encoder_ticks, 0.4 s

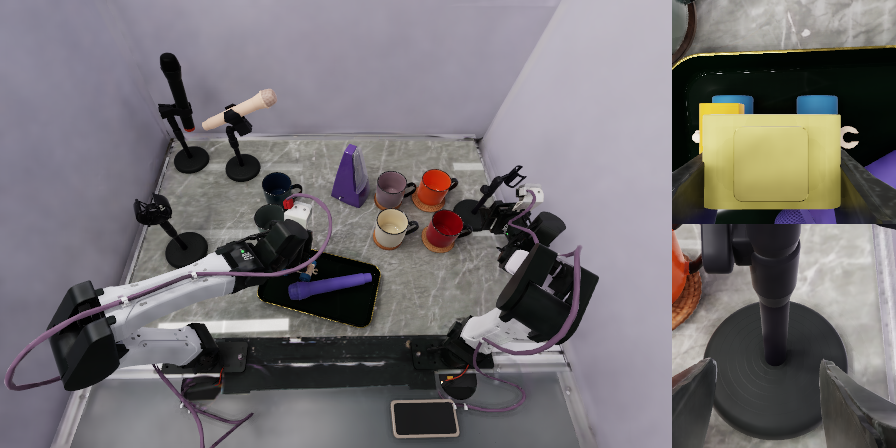R joints -38 89 31 40 -40 -10, 364 -462 121, 97 4 -22, 4 -100 -1, 52. L joints -53 72 47 -25 -24 -25, 235 88 129, 69 -23 -69, -32 -95 0, 52. Camera -124 7 858, 51 -3 -86, -2 -100 2
1612,3055,2403,2499,1595,1936,52,1441,2869,2586,1765,1770,1765,52

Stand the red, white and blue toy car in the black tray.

1612,3055,2403,2499,1595,1936,52,1440,2870,2570,1794,1745,1754,38
